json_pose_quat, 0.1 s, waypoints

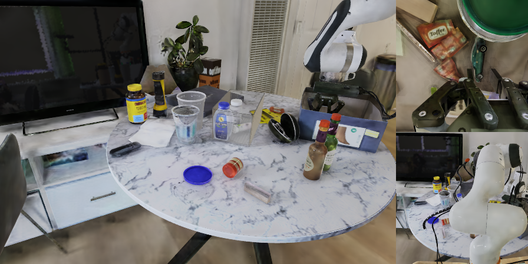R 554 -397 34, 1 -1 -100, 89 46 0, 33. Camera 152 596 460, 69 -56 -46, -63 -77 1
{"arm": {"position": [0.554, -0.397, 0.034], "rotation": [0.005, 0.519, 0.855, -0.003], "gripper": 0.033}}

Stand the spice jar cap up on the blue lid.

{"arm": {"position": [0.552, -0.393, 0.125], "rotation": [-0.001, 0.515, 0.857, 0.002]}}
